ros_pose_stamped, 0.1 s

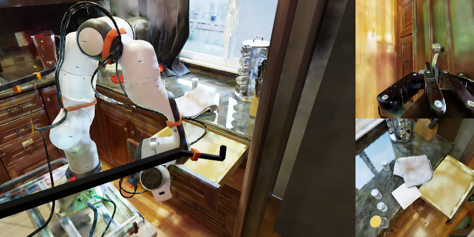R 266 -152 -125, 53 49 -69, 75 10 65, 11. Camera -223 -762 639, 59 62 -51, 73 -69 0
pose: {position: {x: 0.2655, y: -0.1524, z: -0.1252}, orientation: {x: 0.550, y: 0.737, z: 0.386, w: 0.073}}
gripper: {position: 0.0111}

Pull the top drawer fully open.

pose: {position: {x: 0.2549, y: -0.1509, z: -0.1240}, orientation: {x: 0.548, y: 0.745, z: 0.374, w: 0.074}}
gripper: {position: 0.0000}
